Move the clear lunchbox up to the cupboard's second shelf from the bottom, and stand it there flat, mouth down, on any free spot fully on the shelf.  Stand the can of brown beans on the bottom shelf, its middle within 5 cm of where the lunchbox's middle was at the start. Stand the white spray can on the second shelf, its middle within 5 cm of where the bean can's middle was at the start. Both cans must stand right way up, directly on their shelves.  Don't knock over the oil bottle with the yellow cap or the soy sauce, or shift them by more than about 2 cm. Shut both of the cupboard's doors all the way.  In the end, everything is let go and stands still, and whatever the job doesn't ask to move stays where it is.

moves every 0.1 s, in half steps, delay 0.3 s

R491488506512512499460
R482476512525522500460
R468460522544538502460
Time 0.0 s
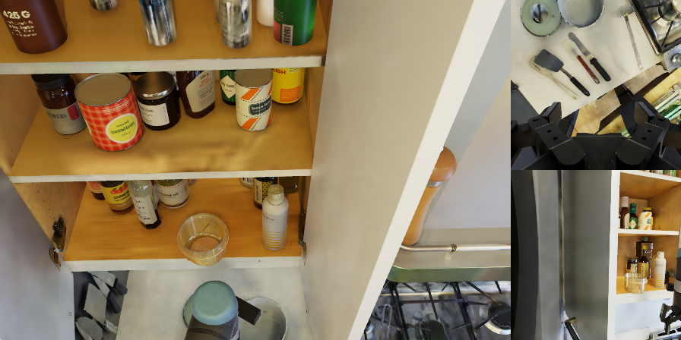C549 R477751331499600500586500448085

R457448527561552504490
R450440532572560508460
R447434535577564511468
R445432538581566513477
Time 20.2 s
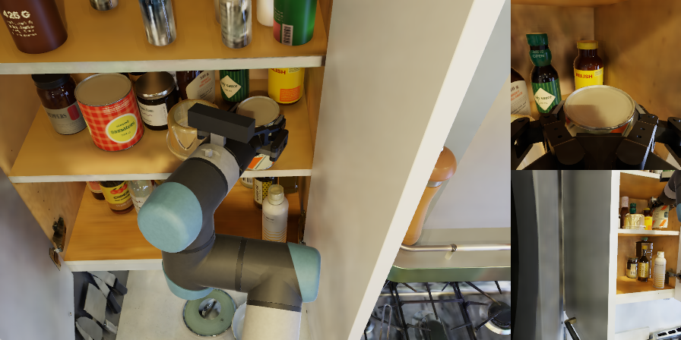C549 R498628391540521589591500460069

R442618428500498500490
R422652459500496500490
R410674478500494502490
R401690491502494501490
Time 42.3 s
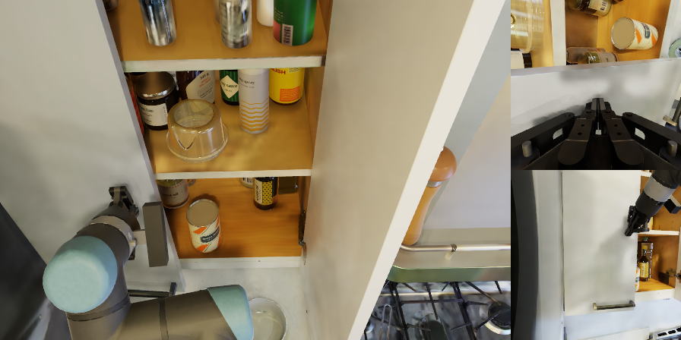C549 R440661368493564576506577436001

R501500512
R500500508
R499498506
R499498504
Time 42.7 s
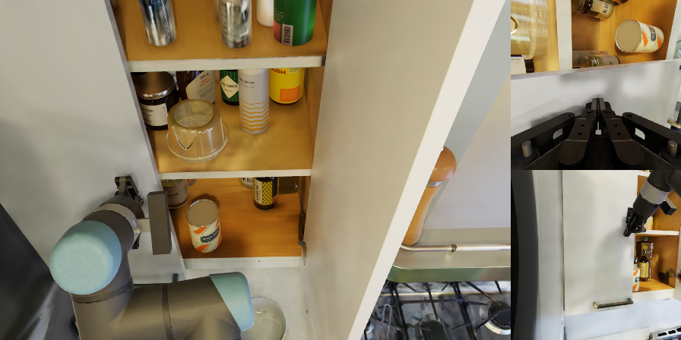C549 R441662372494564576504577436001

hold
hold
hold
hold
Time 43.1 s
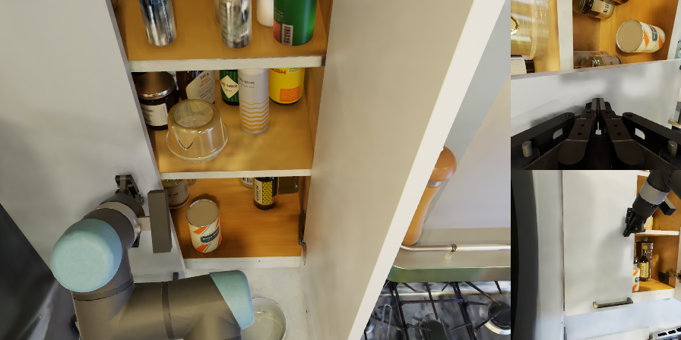C549 R441662373494564576504577436001

hold
R500500500
R500500502
R499500504
R499500506
R500500508
R500500508
R500500508
R500500500
hold
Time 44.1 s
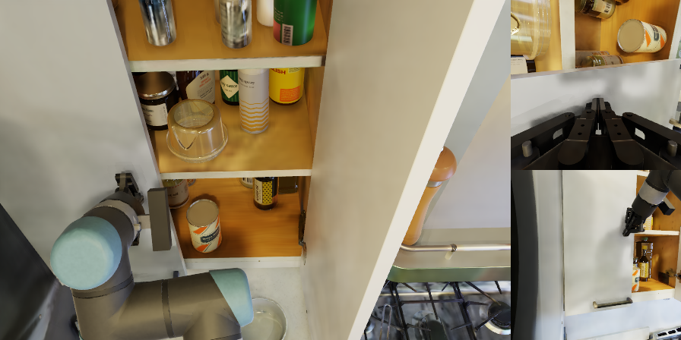C549 R441661374494564576504577436001

R500500498
R499500496
R501500494
R500500492
R501500494
R501500494
R499502496
R499502496
R499502496
R505492476496498501499
R511480458494496499499
R534484428479486499499
R557488402464478496499
R586498370447466492499
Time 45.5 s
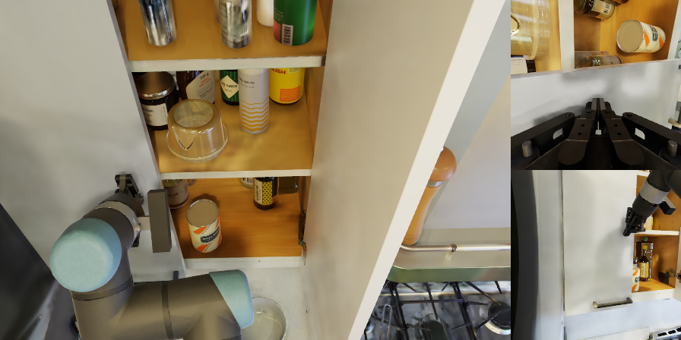C549 R441661373494564576504576436001

R607504345433458487499
R623508327426452483499
R631508315424448481499
R634508312431444479499
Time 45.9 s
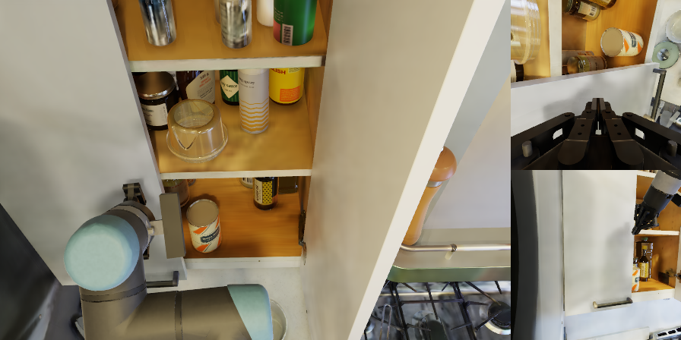C549 R448660362490574566512567427001

R636506313440442479499
R634506322455440482499
R634504328468440485499
R634502336481438490499
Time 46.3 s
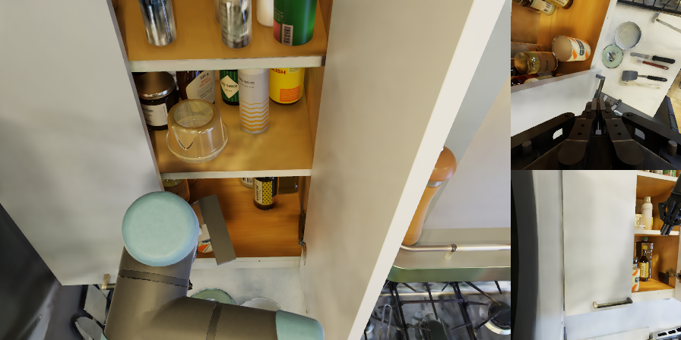C549 R464662341487592537534540415001

R629500344493436496499
R597500380498450499499
R596498385502450501499
R573498411505460503499
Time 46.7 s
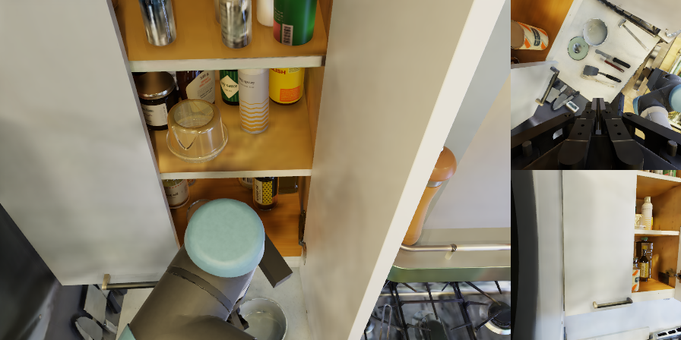C549 R481662321487597519557523421001

R581498407505458503499
R563498427505466503499
R580498413507460504499
R595498399508456506499
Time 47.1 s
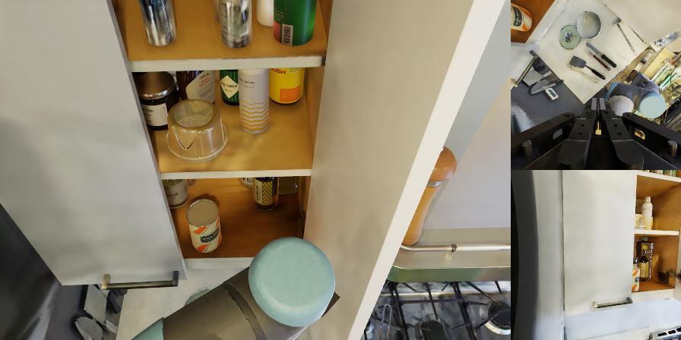C549 R493662307484598515572522434001

R618498408511468510499
R635498420514484515499
R649498460518520523499
R660498497521550528499
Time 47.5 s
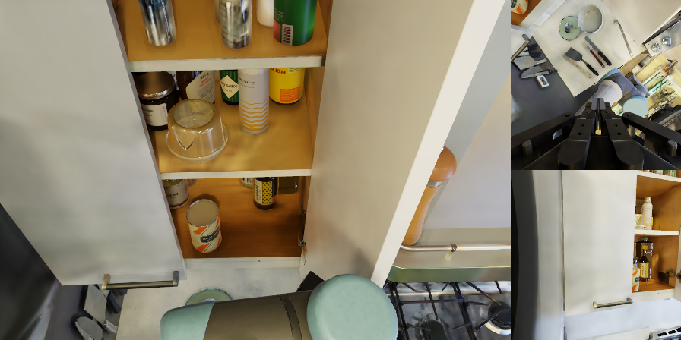C549 R503662297480597514581524447001

R658498534523572529499
R654498560524584531499
R624498588521574526499
R595498607517560521499
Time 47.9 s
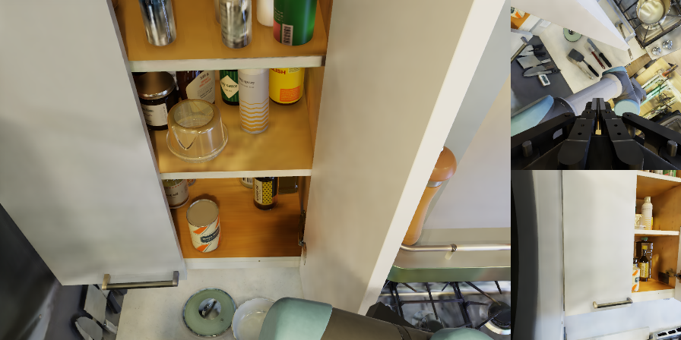C549 R520662291473594521577534446001

R557498620511540514499
R529498629508524508499
R501498617505512505499
R483500603503506503499
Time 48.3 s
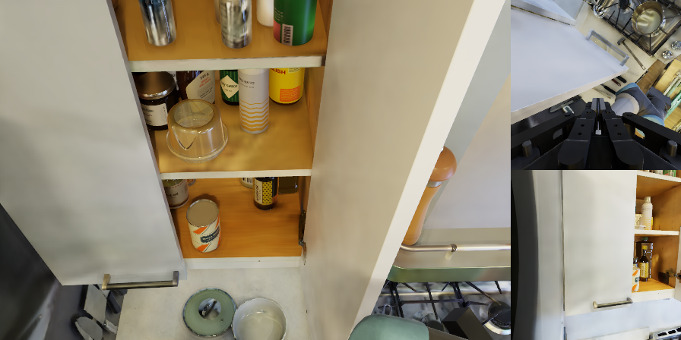C549 R535662300473589538553547429001

R468500571
R455500546
R443500528
R432500518
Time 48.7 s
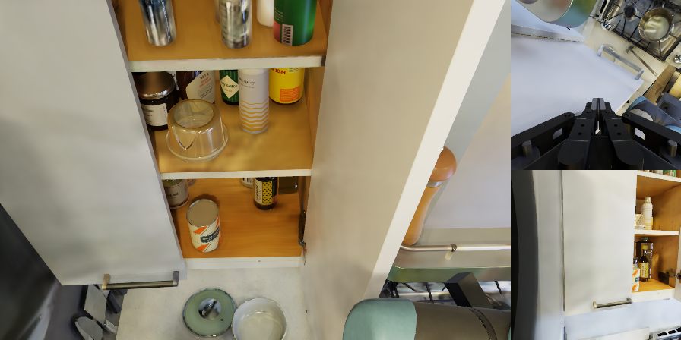C549 R536662314474587542547549427001

R400500520505500503499
R370500525505500503499
R343498540507502504499
R323498552507502504499
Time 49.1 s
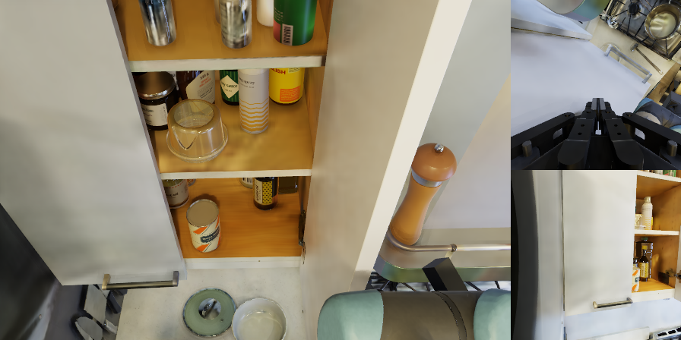C549 R530662318473587542546550426001

R317498570507506504499
R316498583507508504499
R320498600512514505499
R326498614514518507499
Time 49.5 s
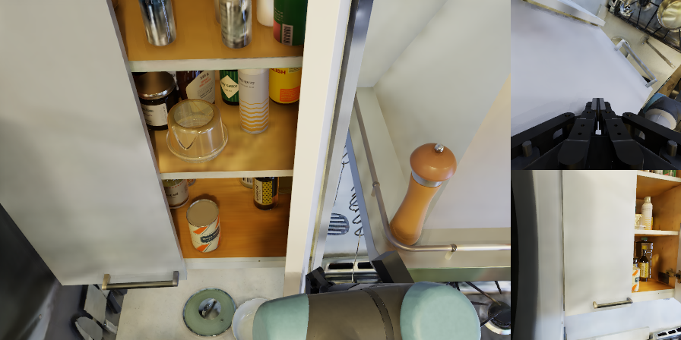C549 R513662322472586544545552427001

R335498628519524510499
R342496639524528513499
R354496646528532514499
R363496650530534515499
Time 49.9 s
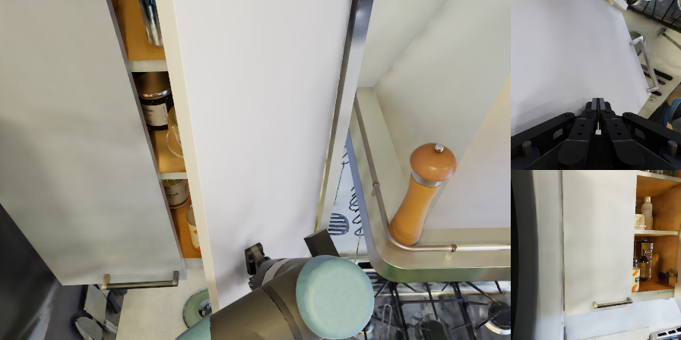C549 R495662332474584547542554427001

R380494644530534513499
R393496639530534513499
R417496618525528510499
R436498602521522509499
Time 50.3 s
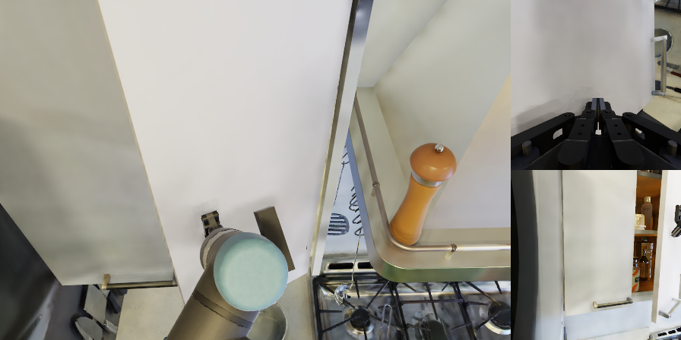C549 R476662351478577559529563428001

R458500582514516507499
R473502568509510504499
R487504548505506503499
R493504532
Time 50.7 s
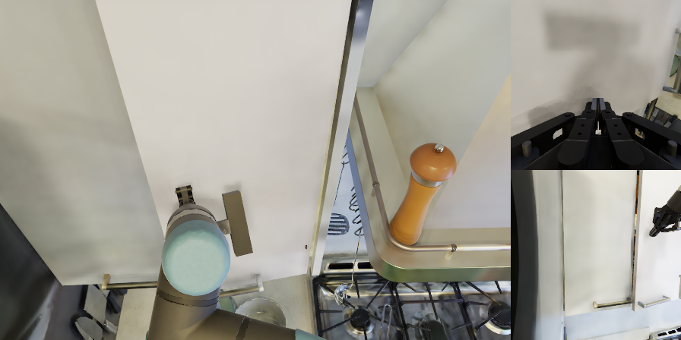C549 R466661364482570569518571432001

R496504519
R498502511
R499502506
R499502504
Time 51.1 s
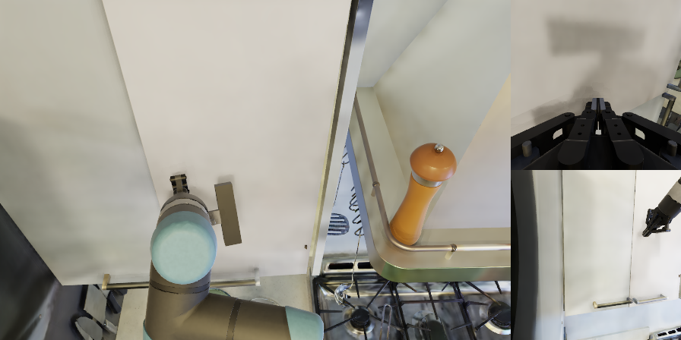C549 R463661372484567573514574435001

R501502504
hold
hold
hold
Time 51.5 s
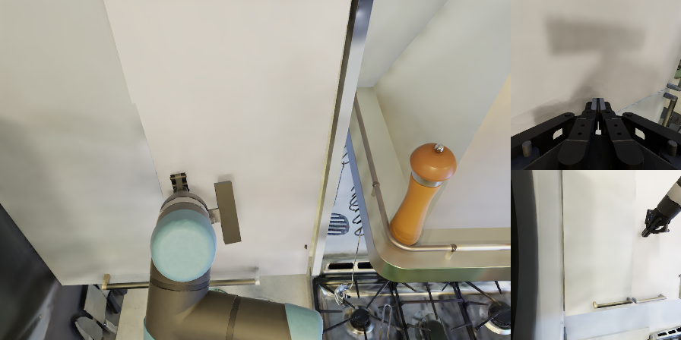C549 R462662373484567573514574435001

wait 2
R500498500
R500498502
R499498504
R499500506
R500500508
R500500508
R500500508
R499500506
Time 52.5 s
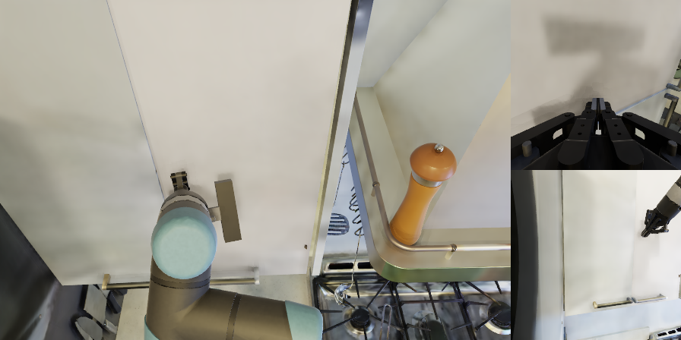C549 R463662373484567573514574435001

R498500507
R500500500
hold
R500500498
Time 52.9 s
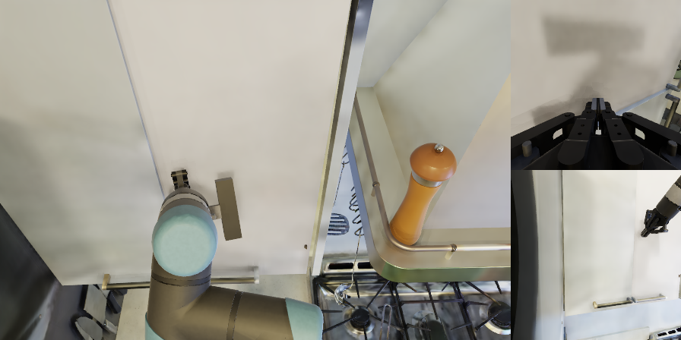C549 R463662374484567573514574435001

R501500496
R501500494
R501500496
R501494471
R502490448
R501492451
R500494459
R500498473
R501500485
R500502492
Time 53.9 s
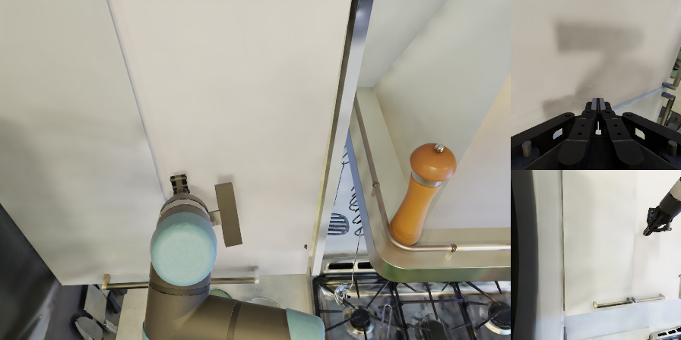C549 R463660370484567573514575435001

R499504496
R499504496
hold
hold
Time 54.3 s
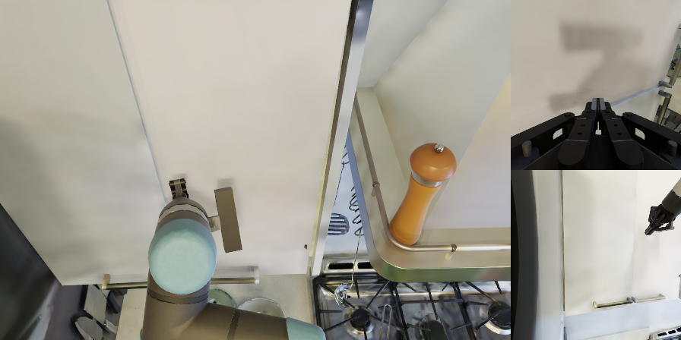C549 R463660368484567573514575435001

hold
hold
hold
hold
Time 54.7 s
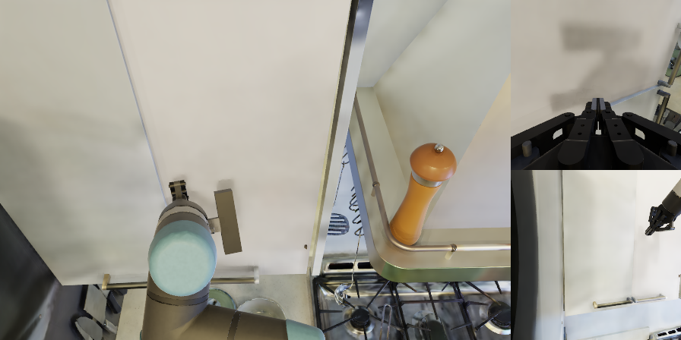C549 R463660367484567573514574435001

R500494475500500500540
R501488451500500500540
R502482421500500500540
R501478399500500500540
R502480403500500500540
R499482412500500500540
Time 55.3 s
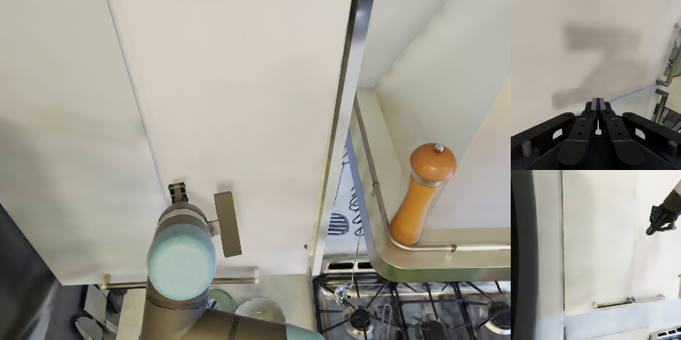C549 R463660365484567573514574434009

R500488438500500500540
R499492461500500500540
R499496480500500500529
R500498490500500500514
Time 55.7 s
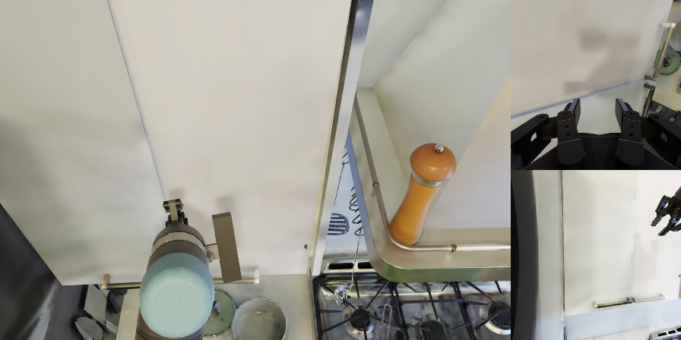C549 R463657355484567573514574434042

R501498496
hold
hold
hold
